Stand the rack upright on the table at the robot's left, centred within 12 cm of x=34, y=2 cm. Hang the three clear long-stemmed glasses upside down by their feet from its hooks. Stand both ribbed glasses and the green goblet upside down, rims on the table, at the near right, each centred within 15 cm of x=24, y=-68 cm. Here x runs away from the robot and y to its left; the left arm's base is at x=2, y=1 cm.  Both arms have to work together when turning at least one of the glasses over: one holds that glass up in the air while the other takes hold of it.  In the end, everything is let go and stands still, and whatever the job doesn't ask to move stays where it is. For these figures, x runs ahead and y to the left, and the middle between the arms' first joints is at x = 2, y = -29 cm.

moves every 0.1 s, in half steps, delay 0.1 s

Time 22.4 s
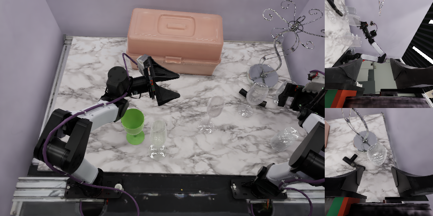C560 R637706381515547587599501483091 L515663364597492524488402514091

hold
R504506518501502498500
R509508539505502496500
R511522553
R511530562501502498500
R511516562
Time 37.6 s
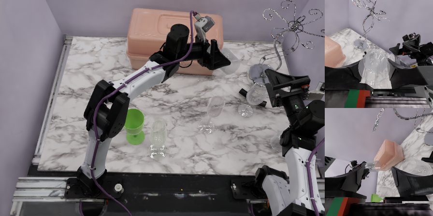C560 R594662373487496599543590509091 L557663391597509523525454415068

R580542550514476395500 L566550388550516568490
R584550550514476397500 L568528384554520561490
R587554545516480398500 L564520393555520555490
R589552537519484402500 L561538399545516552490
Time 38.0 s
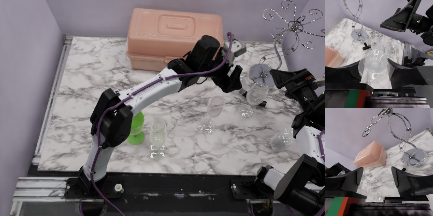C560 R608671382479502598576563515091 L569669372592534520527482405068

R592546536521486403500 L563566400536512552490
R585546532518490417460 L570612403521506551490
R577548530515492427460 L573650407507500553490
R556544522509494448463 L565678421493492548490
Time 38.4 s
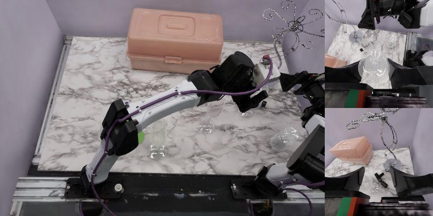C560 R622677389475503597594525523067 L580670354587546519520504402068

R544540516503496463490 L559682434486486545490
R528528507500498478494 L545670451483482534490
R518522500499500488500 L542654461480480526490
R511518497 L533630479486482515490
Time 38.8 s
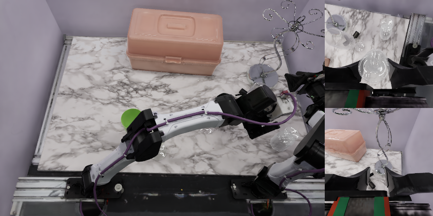C560 R627681392474504596596506526045 L589694341575564518520504402068

R509518496 L533610488489486508490
R508522493495500502500 L524594492494490504490
R508524493492500503500 L521586495496494500490
R507522495494500504500 L514584494
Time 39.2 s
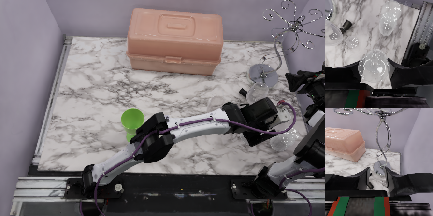C560 R628681392474503596596503526045 L591707341569570520526501404068

R503518495493500505500 L511586492496498503490
R499514497494500504500 L509578491
R497510496495500504500 L509570491496498503490
R498506499 L509560491
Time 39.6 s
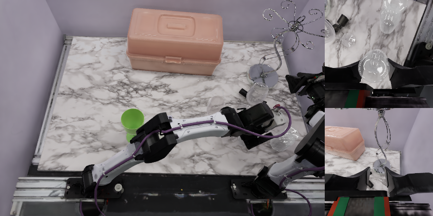C560 R629683392474505596596505526045 L591714341568570520527501404068

L509552491
L509546491
L509546491
L507548490
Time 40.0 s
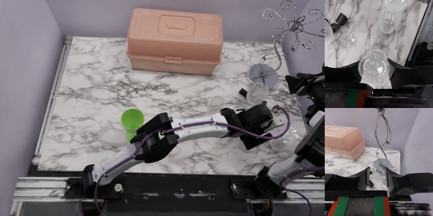C560 R629683392474506596596505526045 L591715341569570520528500404068

L507548490
L505544489
L503532490
L501512494
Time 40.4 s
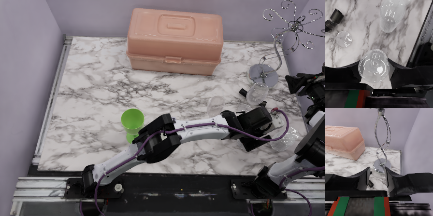C560 R629683392474506596596505526045 L592721340568571520528500404068

L501496498
hold
L499496502
L499496502
L499496502
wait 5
R511512514503504490500 L498498499500500500525
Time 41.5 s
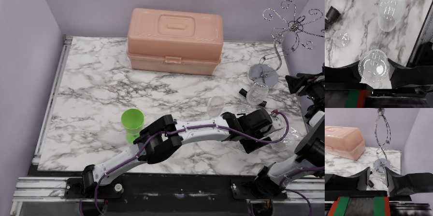C560 R629683392474506596596506526045 L592722339567571519528499404068

R518524530503508481500 L498498499500500500525
R526562554496506482500 L498498499500500500524
R528588573491504482500
R528588586488500485500 L488488496498500504500
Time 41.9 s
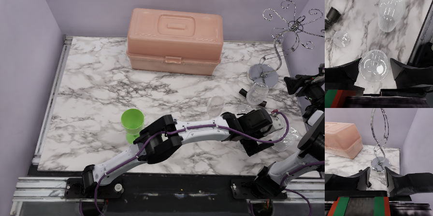C560 R631691395476509596597504524045 L592722339568571519528499404091

R529576589489500486500 L479478494498500508500
R526542576496498487500 L464454491497500510500
R523524566499498488500 L454430485495500513500
R513508540500498491500 L452386489498498508500
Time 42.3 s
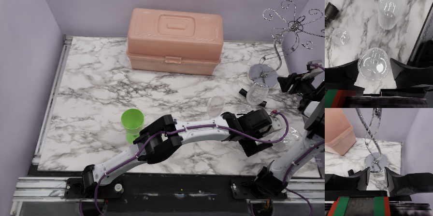C560 R635705407475517595597504525045 L590722339565574519528499404091

R508498524501500494500 L454354490502496501500
R500492513501498494500 L430350482503494504500
R499488511501498494500 L404362473503490508500
R499488511503498495500 L370386465503492517500
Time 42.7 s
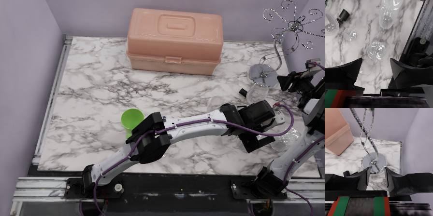C560 R636707409475518595597503524045 L584704338565574520529500404091

R499486511503498495500 L347414457502492523500
R499486511 L333434466505496525500
R499490506 L328444479506498523500
R501496503 L328442493509502518500
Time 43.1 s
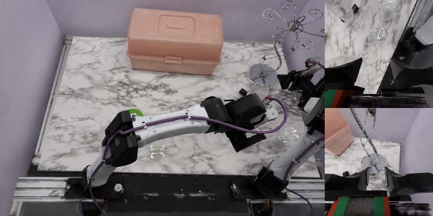C560 R636706411475518595597501525045 L564687332561576523532503405091

L332438504511506513500
L332438513513506509500
L332440522513502505500
L329452513508496502500
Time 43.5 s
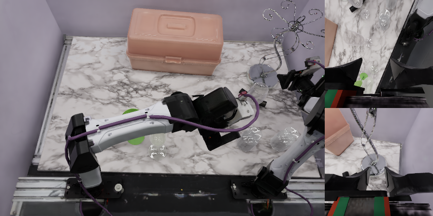C560 R636706411475518595597501526045 L541674331561575527531508405091

L328464502504494500500
L331478488500488496500
L337488480496486494500
L358500474495484493500
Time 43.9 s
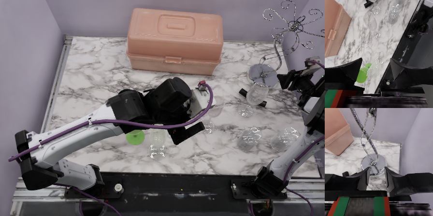C560 R636706411475518595597501526045 L515664332564568535538511408091

L377506473493484492500
L409518476493486496500
L429526481492488498500
L461528489489492503500
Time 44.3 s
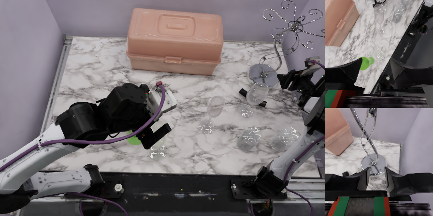C560 R636706411475518595597501526045 L496660328568560542547509412091

L479528496490496506500
L495530497488498510500
L499530497490500511500
L499528497490500511500
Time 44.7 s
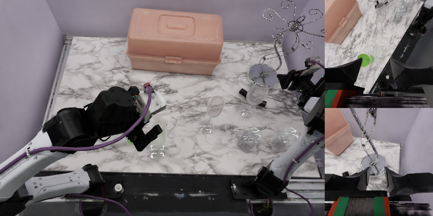C560 R636706411475518595597501526045 L492660328569558544549508413091

L499528497491500509500
L499526497491500509500
L498518499495500506500
L498506499
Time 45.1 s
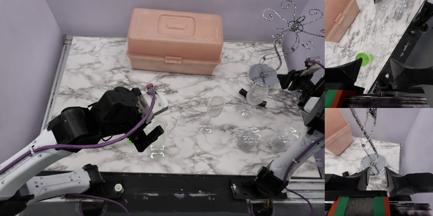C560 R636706411475518595597501526045 L492663328566562542549507413091

hold
L498496499
L500496500
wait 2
R494502515500498500500
R487506529500494500500
R486510545
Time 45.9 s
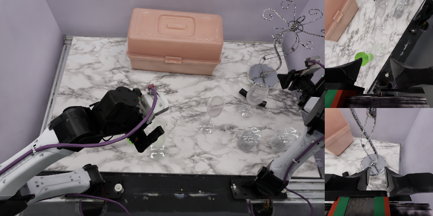C560 R636705412475517595597500526045 L492664327566563541549506413091

R480524553496494503500
R477536549493496505500
R479536541493498505500
R481532533493500505500
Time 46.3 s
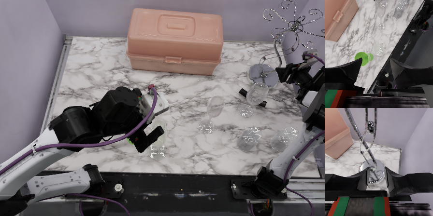C560 R634704419472516595596497529045 L492664327566563541549506413091

R482530527493500505500
R485530521493500505500
R485530520493498505500
R487530511493498505500
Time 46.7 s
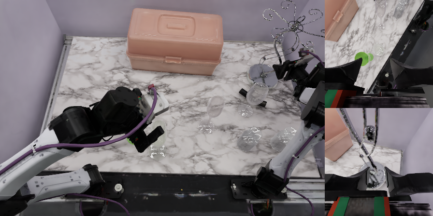C560 R633704424472515595596497529045 L492664327566563541549506413091

R487528507493498505500
R488528501491500504500
R488528501493500505500
R488528501493500505500
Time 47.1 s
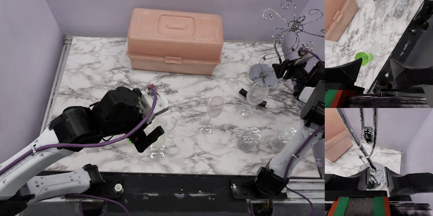C560 R633705425471515595596497529045 L492664327566563541549506413091

R488526501493498505500
R491524500493498505460
R494520499494500504460
R496510498496500503468
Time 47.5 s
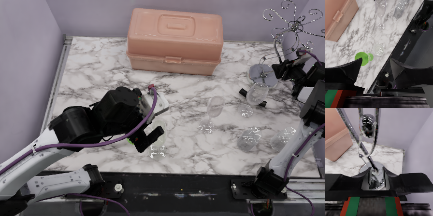C560 R632707425471517594596499530022 L492664327566563541549506413091

R496506498496500503490
R499506497497500505490
R499506497497500505490
R496506498
R499506497
R499504497
R499506497
R498504499
R498506499
R498504499
